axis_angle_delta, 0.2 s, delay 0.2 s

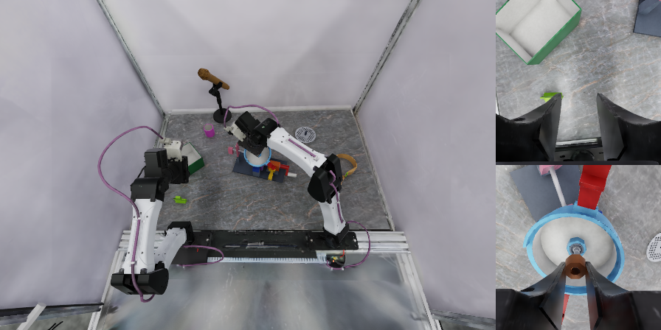R 351 7 186, 42 20 -88, 80 -54 25, 23. L 216 296 236, 71 -6 -70, -9 -100 0, 39. Camera -173 0 971, 50 5 -87, 1 -100 -5

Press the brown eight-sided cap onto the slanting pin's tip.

right position: 0.3 -0.2 -0.9; rotation: 0.10 0.72 0.68 0.7; gripper: 0.0
left rotation: -0.08 0.86 -0.50 0.1; gripper: 4.0
